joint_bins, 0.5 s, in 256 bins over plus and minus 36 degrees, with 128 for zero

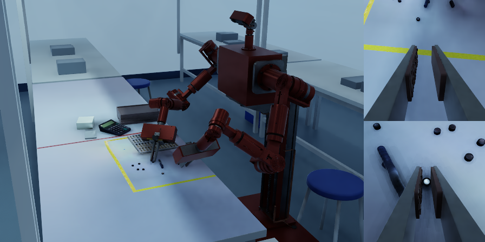R joints 139 -89 -130 -71 44 65 -16, 478 5 18, 41 58 -70, 82 -57 0, 9. L joints -115 -64 100 -107 -73 98 47, 431 296 117, 10 -70 -71, -99 -14 0, 15. Camera 944 1676 839, -32 -88 -34, -94 34 0

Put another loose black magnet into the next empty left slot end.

132 128 131 118 127 140 135 2 128 128 128 128 128 128 128 40
